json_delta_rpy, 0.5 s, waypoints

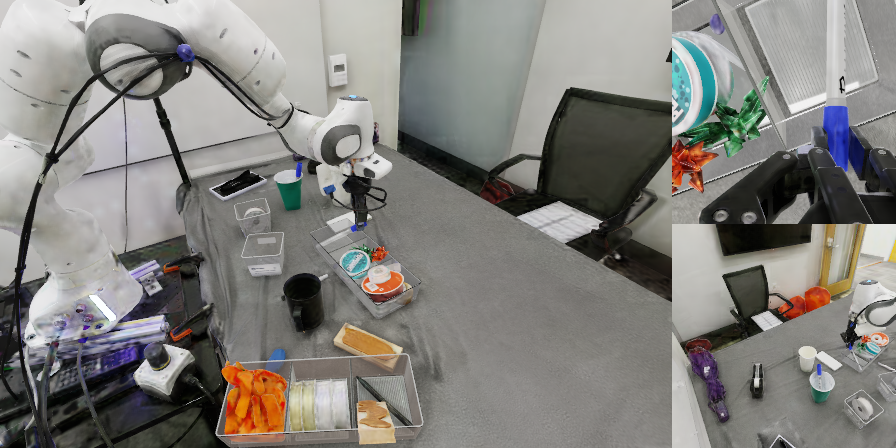R 637 -39 76, 0 -1 -100, 35 94 0, 18. Camera 260 -731 621, 33 75 -57, 89 -44 -7

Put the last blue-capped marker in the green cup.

{"arm": {"position": {"x": 11.3, "y": -6.1, "z": 35.6}, "grip": 0.00}}
